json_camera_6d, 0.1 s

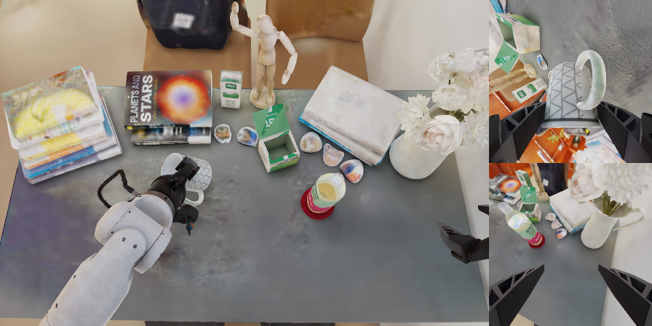R 412 110 644, -23 -24 94, 92 -36 13, 89. L -144 26 791, 13 -35 93, -63 69 35, 77. Camera 866, 1 -34 -94
{"right": {"position": [0.412, 0.110, 0.644], "rotation": [-0.305, -0.904, -0.299, 0.925, -0.356, 0.134], "gripper": 0.089}, "left": {"position": [-0.144, 0.026, 0.791], "rotation": [0.762, 0.633, 0.135, -0.634, 0.688, 0.352], "gripper": 0.077}}

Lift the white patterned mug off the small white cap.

{"right": {"position": [0.412, 0.110, 0.644], "rotation": [-0.305, -0.904, -0.299, 0.925, -0.356, 0.134], "gripper": 0.090}, "left": {"position": [-0.141, 0.051, 0.782], "rotation": [0.934, 0.342, -0.100, -0.300, 0.906, 0.300], "gripper": 0.061}}
